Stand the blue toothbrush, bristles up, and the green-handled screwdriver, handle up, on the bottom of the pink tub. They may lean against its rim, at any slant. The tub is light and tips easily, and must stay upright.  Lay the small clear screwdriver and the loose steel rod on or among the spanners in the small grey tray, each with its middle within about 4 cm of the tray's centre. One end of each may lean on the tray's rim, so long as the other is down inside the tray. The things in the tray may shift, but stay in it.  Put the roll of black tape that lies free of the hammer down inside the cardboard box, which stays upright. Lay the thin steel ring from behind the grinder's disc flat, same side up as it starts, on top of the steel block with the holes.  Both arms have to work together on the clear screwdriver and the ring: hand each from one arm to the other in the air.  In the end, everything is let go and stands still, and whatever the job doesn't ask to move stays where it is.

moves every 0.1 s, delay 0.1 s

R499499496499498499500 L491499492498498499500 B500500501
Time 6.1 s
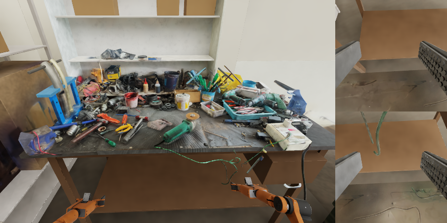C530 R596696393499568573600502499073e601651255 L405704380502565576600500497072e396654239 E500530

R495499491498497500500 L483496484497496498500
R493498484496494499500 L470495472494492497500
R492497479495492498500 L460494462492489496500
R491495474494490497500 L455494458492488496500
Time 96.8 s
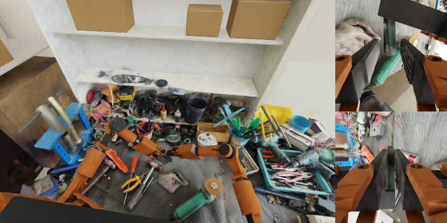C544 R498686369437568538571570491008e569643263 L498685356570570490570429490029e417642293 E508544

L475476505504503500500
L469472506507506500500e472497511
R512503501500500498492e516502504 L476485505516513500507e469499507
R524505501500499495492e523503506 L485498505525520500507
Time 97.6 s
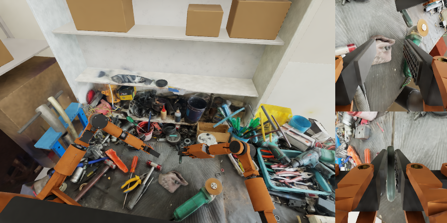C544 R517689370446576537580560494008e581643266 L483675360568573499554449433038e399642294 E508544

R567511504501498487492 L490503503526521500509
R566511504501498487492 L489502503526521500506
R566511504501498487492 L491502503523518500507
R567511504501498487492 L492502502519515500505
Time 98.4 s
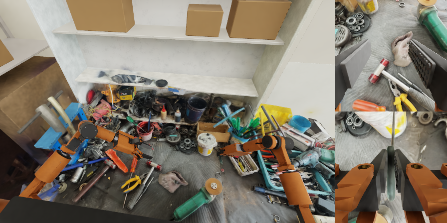C544 R572698373475589537596526502008e607641268 L477676362570571509513499401051e384641290 E508544

R567511504501498487492
R566511504501498487492
R558514503501498488492
R550516502501499490492
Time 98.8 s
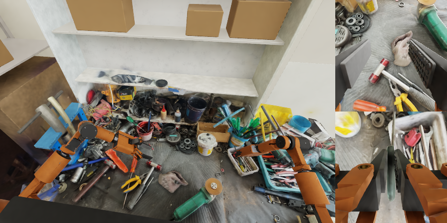C544 R599702375491592538600508506008e617639268 L477676362570571509513500401051e383641290 E508544

R530526501500500494492
R513534500
R503528499
R500520499e492504498
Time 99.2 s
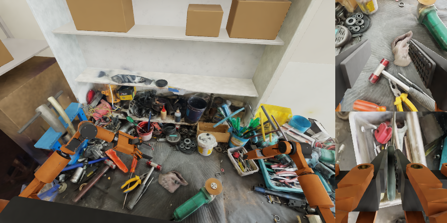C544 R611713376498592538600499506008e619638267 L477676362570571509513500401051e383641290 E508544

R499510500e493503499
R499503500
hold
hold
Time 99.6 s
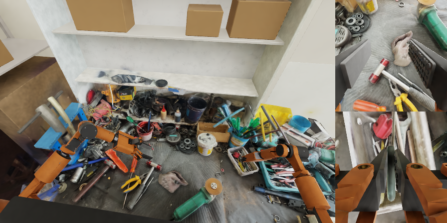C544 R610717375498592538600500506008e618639266 L477676362570571509513500401051e383641290 E508544

R501502500
R501504500
R500505500
R500505500
R500503500
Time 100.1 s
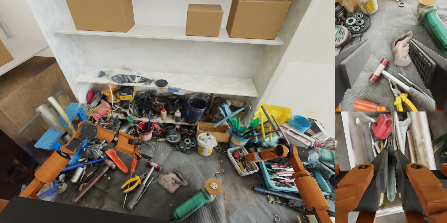C544 R611718376498592539600500506008e617639266 L477676362570571509513500401051e383641290 E508544

R500503500
R500505500
R500505500501499500492
R500504500
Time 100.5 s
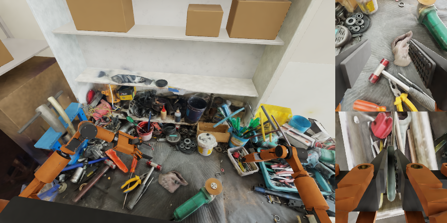C544 R611719376498592539600500506008e617639266 L477676362570571509513500401051e383641290 E508544

R501505500
R501505500
R500504500
R499504500
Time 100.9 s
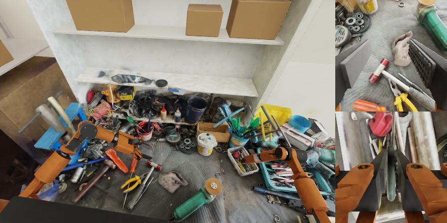C544 R611721376498592539600499507008e617640266 L477676362570571509513500401051e383641290 E508544

R500504500
R500504500
R500505499
R500504500
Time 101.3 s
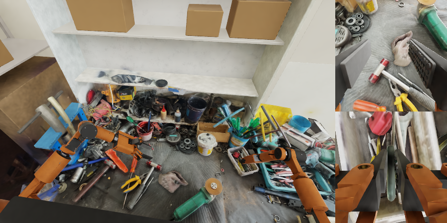C544 R611722376498592539600499507008e617640266 L477676362570571509513500401051e383641290 E508544

R500504500
R500504500
R500504500
R500504500
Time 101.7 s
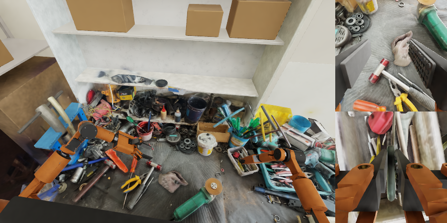C544 R611723376497592540600500507008e616640266 L477676362570571509513500401051e383641290 E508544

R500500500
R500500500
hold
hold
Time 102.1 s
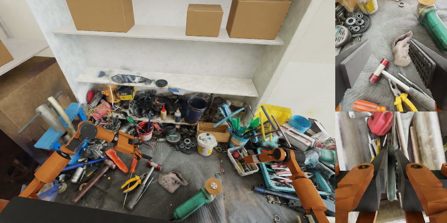C544 R611723377497592540600500507008e616640266 L477676362570571509513500401051e383641290 E508544

hold
R501501500500500500514
R500501500500500500513
R500501499500500500512
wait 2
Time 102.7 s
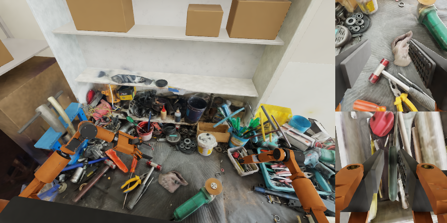C544 R610723377497592540600500507019e616640266 L477676362570571509513500401051e383641290 E508544

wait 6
R500489499
R500478498
R498464495
R496453493499501500500
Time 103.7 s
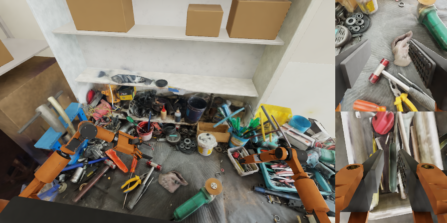C544 R610718375497592539600500508019e617640266 L477676362570571509513500401051e383641290 E508544

R481463489493502500509
R467476486489503500509
R451487484485504500516
R443496482482505500512
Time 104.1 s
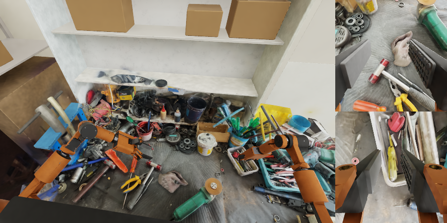C544 R601705369499596527600501502028e614638271 L477676362570571509513500401051e383641290 E508544

R441502483483505500518
R446506484485505500512
R459522488490503500509
R470536492494501500500
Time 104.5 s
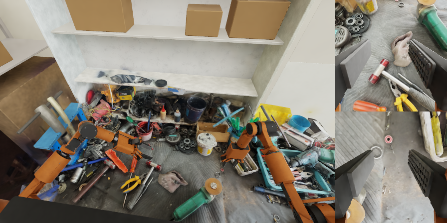C544 R578707362500600504600500495047e599633284 L476676362570571509513500401051e383641290 E508544

R482541494497500500500
R488539498
R493529499
R496518499
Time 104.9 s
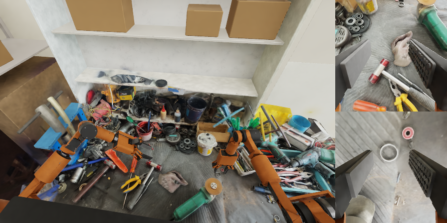C544 R572723359500600500600500493048e592633285 L477676362570571509513500401051e383641290 E508544

R498508500
R499502500
hold
hold
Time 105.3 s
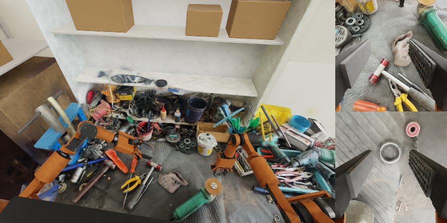C544 R571726359500600500600500493048e591633285 L477676362570571509513500401051e383641290 E508544

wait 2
R500502500
R500504500
R500505501
R499505501
R499503500
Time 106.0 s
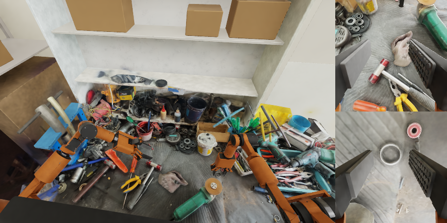C544 R571728359500600500600500493048e590633285 L477676362570571509513500401051e383641290 E508544

R500503500
R500504500
R500505500
R500503500
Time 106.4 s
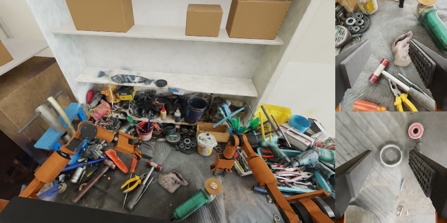C544 R571729359500600500600500493048e590633285 L477676362570571509513500401051e383641290 E508544

R500502500
R499503501
R499504501
R500504500
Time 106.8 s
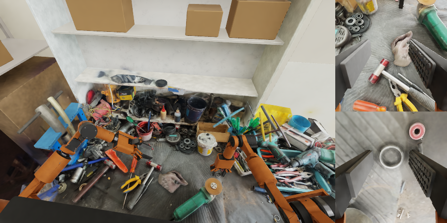C544 R571730359500600500600500493048e590633286 L477676362570571509513500401051e383641290 E508544

R500504500
R500504500
R500504500
R500500500
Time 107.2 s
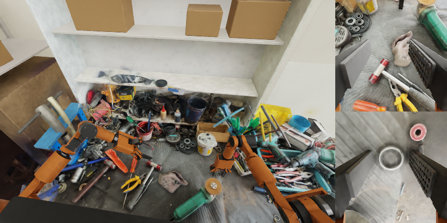C544 R571731360500600500600500494049e589632286 L477676362570571509513500401051e383641290 E508544

R500500500
hold
R501500499
hold
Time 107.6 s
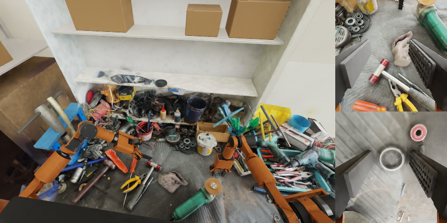C544 R571731360500600501600500494049e589632286 L477676362570571509513500401051e383641290 E508544

hold
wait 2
R500499500499500500490
R500497500499501500490
R500498500500501500460
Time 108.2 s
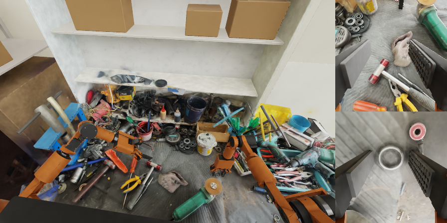C544 R571731360500600500600500494043e589632286 L477676362570571509513500401051e383641290 E508544

R499500500500500500461
R500501500500500500469
R500500500500500500469
R500500500500500500469
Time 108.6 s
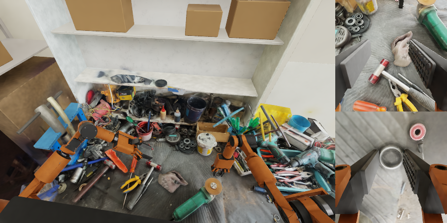C544 R571730360500600500600500494032e590632286 L477676362570571509513500401051e384641290 E508544

R500488500 L503501500
R500475500 L505501500
R500457500 L508501500
R501442501 L511502499
R498439501 L514502499
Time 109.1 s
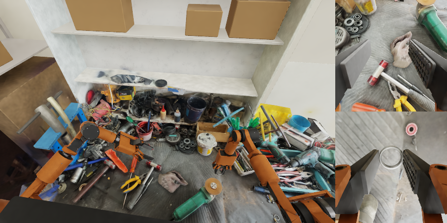C544 R571717359500600499600500494032e591633285 L479677362570571509512500401051e385642290 E508544

R495440501500500501490 L517502499
R479454502500498504490 L519503500
R464467503500497507490 L521503499
R447481503499495510490 L520502499
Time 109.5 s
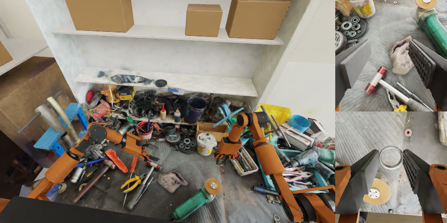C544 R565695360497600500600503495032e591630289 L486678361570571509512500401051e390643291 E508544

R437491504499495512490 L519502499
R432493504500495513490 L517502500
R432493504500494513490 L516502500
R432494504500494512490 L513502500
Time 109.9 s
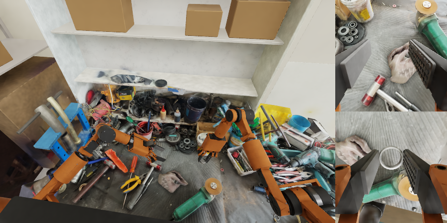C544 R539691361480598498598520502032e581626292 L494679361570571508512500401051e396643292 E508544

R432494505500494512490 L511502500
R441494504500495511490 L509502500
R449494503500496510490 L508501499
R465496502500497507490 L505501500
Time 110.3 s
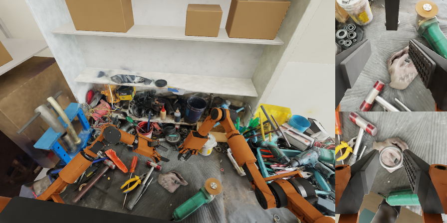C544 R513689363464593495593536509032e571621295 L498680361570571508512500401051e399643292 E508544

R478497501500498504490 L503501500
R490498501
R498500500
hold
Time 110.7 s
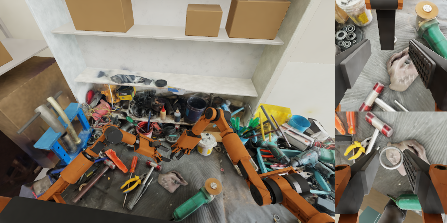C544 R506688363459591494590541511032e568619296 L499680361570571509512500401051e400643292 E508544

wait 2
L507507502
L514515504
L517518504499499500500
L517518504
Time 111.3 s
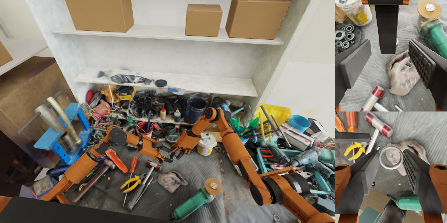C544 R506688363459591494590541511032e568619296 L503684362570571509513499401051e403643292 E508544

L514514502
L511510501
L506506501500500500460
L502502500500500500460
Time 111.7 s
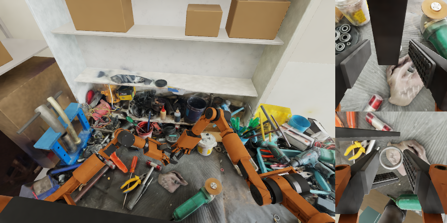C544 R506688363459591494590541511032e568619296 L508689363570571508514498401046e407644293 E508544

L500500500501500500460
L500500500500500500470
L500500500500500500470
L500500500500500500470
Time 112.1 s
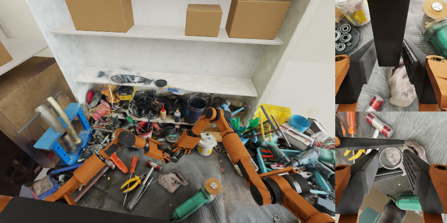C544 R506688363459591494590541512032e568619296 L508690363570571509514499401031e407644293 E508544

L500501500
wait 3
R500500501500500500515
R500500500500500500515
R500500500500500500514
R500501500500500500505
hold
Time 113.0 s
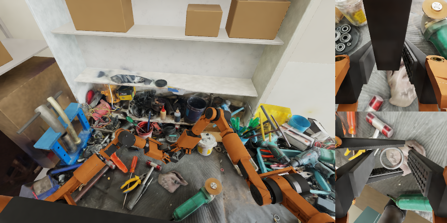C544 R506688363459591494590541512045e568619296 L508690363570571509514499401031e407644293 E508544

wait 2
R505489501
R510478501
R521470499501501498500
R530466496502502496500
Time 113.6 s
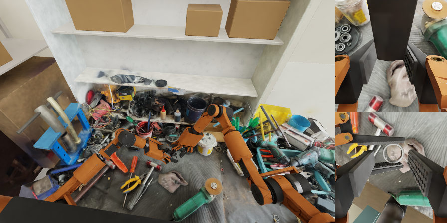C544 R508681363459591494590541512045e569620296 L508690363570571509514499401031e407644292 E508544

R544484484505503490500 L490501506502496498490
R554504472507504484500 L480503513503491497490
R557512467508505482500 L465506522504484495490
R557510469508505483500 L454507529505479493490
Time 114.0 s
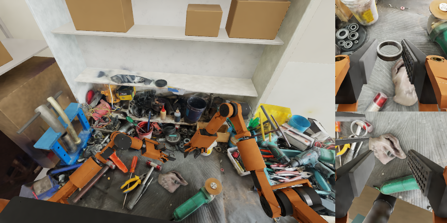C544 R527675356475597505596524510045e577628289 L503689368571568518523502403031e404646287 E508544

R550509473507504485500 L447511530506477492490
R542508477506504487500 L445510532507477492490
R528505484504503491500 L445510532506476492490
R518504489502502494500 L446509532506476491490
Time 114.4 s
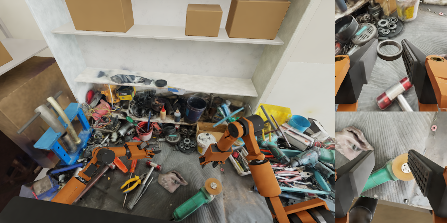C544 R546678345496599515600503505045e585637279 L481693381568556548555505416031e399651269 E508544

R508502495 L446509532506476491490
R502501499 L445510532506476492490
L448510531506477492490
L450511531506478492490
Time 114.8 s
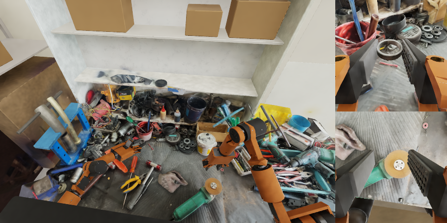C544 R549679344500599517600500504045e587638277 L458696396552543574581503441031e401652259 E508544

L463518526504485494490
L475524522502491496490
L483529520501495499490
L489533517
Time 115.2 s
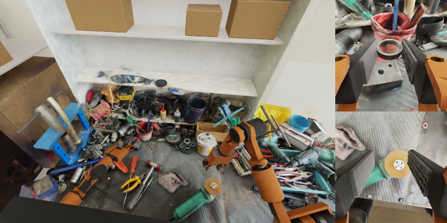C544 R549679344500599517600500504045e587638277 L443706406538536585591499459031e399651262 E508544

L493524513e465490535
L493516509
L497507505
L499502502e501500502
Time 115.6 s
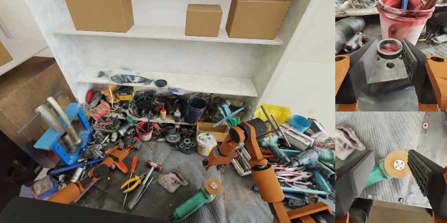C544 R549679344500599517600500504045e587638277 L441715410538536585592499460031e388648274 E508544

Le505502498
hold
hold
hold
